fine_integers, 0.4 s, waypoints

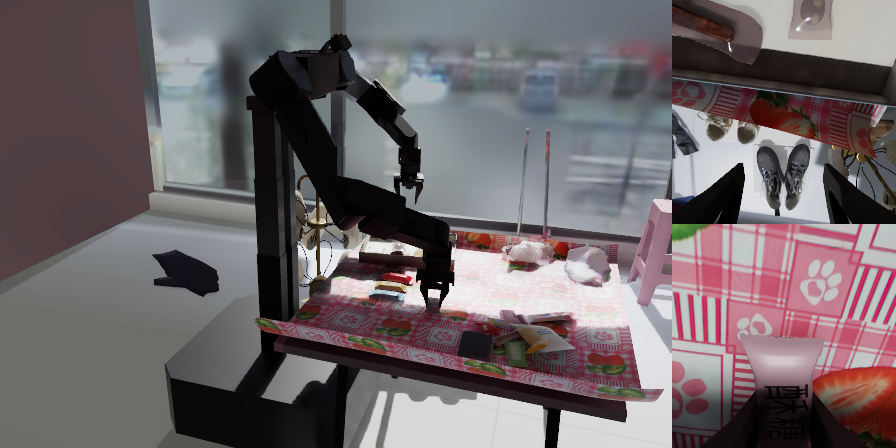R 532 -149 12, -1 1 -100, 99 14 -1, 30. L 348 340 144, 0 0 -100, -97 -24 0, 52. Base. Camera 746 -1612 778, -30 89 -34, 95 32 0
53187,-14905,1224,-20567,-23607,-3,3004,34792,33975,14390,-24709,19327,-27,5185,0,0,0

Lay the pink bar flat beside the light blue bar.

52194,-15168,4851,-19359,-24537,89,2502,34793,33975,14391,-24712,19328,-55,5216,0,0,2
